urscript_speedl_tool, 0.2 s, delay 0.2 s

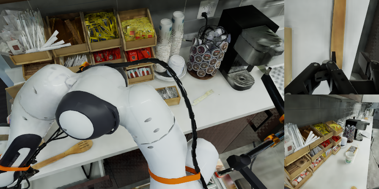R -456 862 264, 19 97 11, 48 1 -88, 44. Camera 904, 0 79 61, 100 -1 0

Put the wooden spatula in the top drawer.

speedl(in_tool([0.004, 0.001, 0.000, 0.00, 0.00, 0.00]), a=5)
rq_move(129)
